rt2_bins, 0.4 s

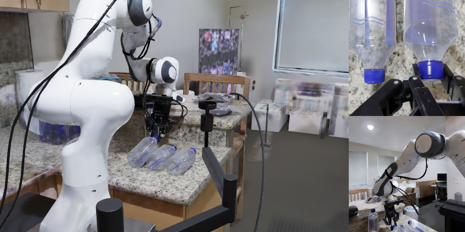R 530 60 62, -40 2 -92, 6 100 -1, 31. Camera -606 -493 500, 89 37 -26, 38 -92 0

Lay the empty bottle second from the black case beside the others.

0 130 128 118 129 127 128 165
